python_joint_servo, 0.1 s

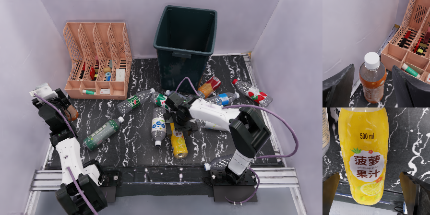R joints 46 98 66 -50 -2 35, 197 -69 68, 9 12 -99, 20 -98 -10, 87. L joints 30 49 30 18 0 0, 288 479 263, 85 52 -1, 52 -85 0, 55. Camera -179 4 954, 51 1 -86, 0 -100 -2
right.servo_j([0.794, 1.702, 1.146, -0.870, -0.036, 0.611])
right.gripper.move(0.087)
left.servo_j([0.527, 0.857, 0.524, 0.313, 0.000, 0.005])
left.gripper.move(0.055)

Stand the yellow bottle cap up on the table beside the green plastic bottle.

right.servo_j([0.804, 1.738, 1.118, -0.764, -0.023, 0.629])
left.gripper.move(0.056)
